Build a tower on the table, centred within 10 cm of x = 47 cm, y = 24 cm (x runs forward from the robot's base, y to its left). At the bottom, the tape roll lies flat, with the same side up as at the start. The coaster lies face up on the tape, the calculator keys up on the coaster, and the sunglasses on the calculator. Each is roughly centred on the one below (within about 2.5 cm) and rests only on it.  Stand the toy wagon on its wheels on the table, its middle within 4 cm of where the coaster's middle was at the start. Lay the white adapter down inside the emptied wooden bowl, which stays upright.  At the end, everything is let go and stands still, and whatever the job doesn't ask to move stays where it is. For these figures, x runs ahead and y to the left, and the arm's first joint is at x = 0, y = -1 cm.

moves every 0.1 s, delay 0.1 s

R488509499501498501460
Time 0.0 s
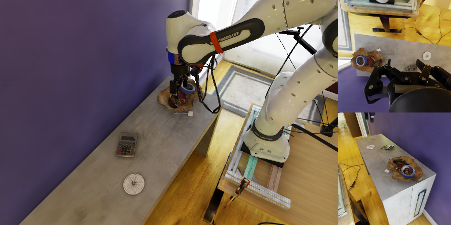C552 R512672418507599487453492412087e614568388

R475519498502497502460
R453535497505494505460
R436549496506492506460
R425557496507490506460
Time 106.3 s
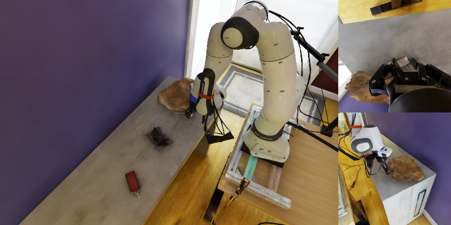C552 R532756454490599510434501425060e564592426

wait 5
R501498499500500500460
R501498499500500500460
R501498499500501500460
R502496498500501500460
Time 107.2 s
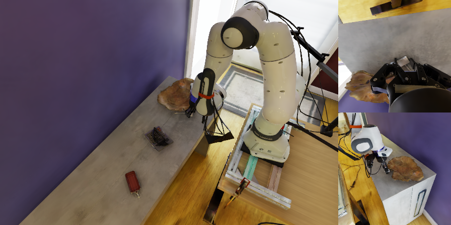C552 R531756454489599510434501425047e564592426

R503497498499501500460
R503497498500500500460
R503497498500500500460
R503497498
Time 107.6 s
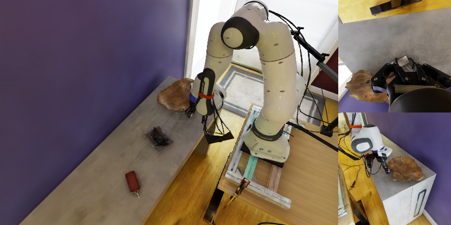C552 R531756454489599510434500425045e564592426

R503497498
R503497498
R503497498
R502497499
R502498499
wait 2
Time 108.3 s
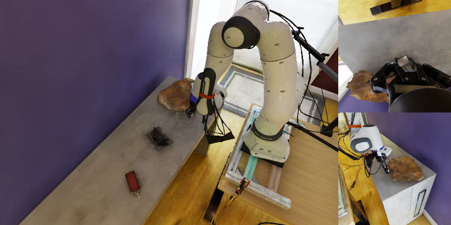C552 R532755454489599510434500425045e565591426

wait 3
R502499499500497500490
R504498498500495500490
R509495495499488500490
R513492493499482500490
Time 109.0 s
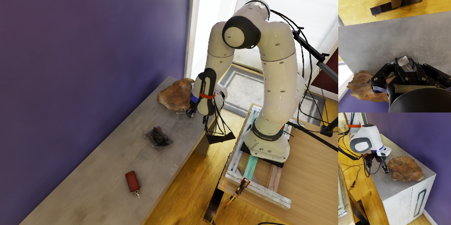C552 R533755453489599510435501424045e565591426

R518488491499474500490
R521485489500469500490
R517465489500476501490
R513446490500485501490
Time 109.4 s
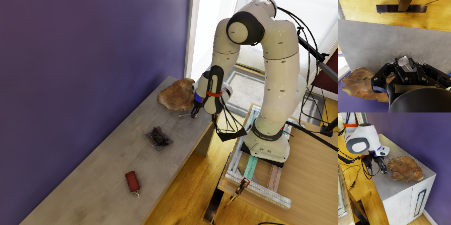C552 R537752451488599507454501411045e571587427

R504437502500493500490
R501436515500497499490
R492452543501502498490
R483470565501505497490e525493503
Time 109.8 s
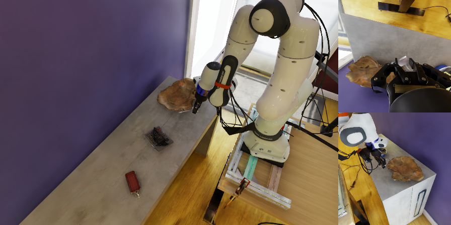C552 R537740450484599505461498408045e585578422

R472486580500507497490
R460497585499507498490
R459517575498506499490
R463536565497506499490
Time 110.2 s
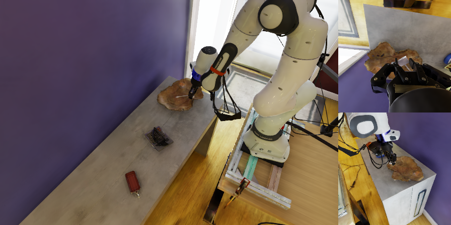C552 R531729472486599510453502412045e591577422

R475555542496504499490
R483565523496502498490
R488557511497501498490
R489544507
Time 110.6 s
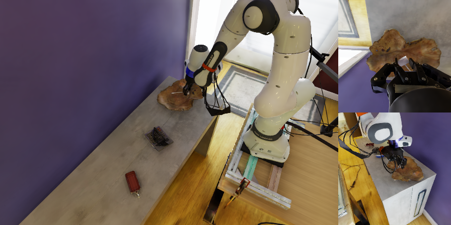C552 R526737484487599509450501414045e585584434

R489529507
R491519508
R492513508
R493510507
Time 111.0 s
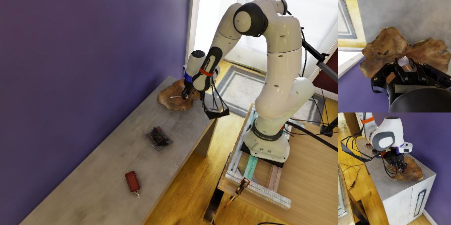C552 R525747484488599507449500414045e580590440

R494509507
R494509506
R495509506
R495508505
